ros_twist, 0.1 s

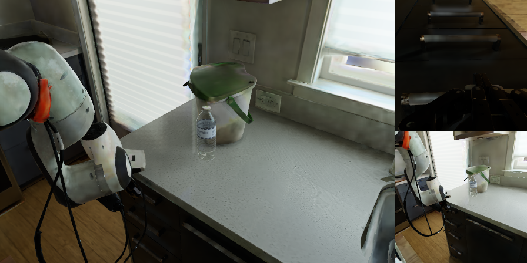R 494 147 -82, 30 9 -95, -5 100 8, 0. Camera 95 -484 638, 63 55 -55, 66 -75 0

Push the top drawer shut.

twist: {linear: {x: -0.051, y: -0.001, z: 0.171}, angular: {x: -0.21, y: -0.25, z: -0.19}}
gripper: {position: 0.000}
